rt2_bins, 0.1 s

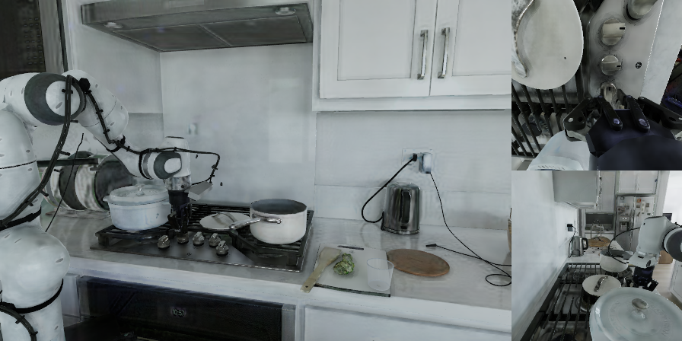R 442 251 57, 5 4 -100, -74 -67 -7, 34. Camera 63 -805 468, 54 82 -17, 83 -55 -1

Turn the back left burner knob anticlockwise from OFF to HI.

0 128 128 134 128 129 128 128
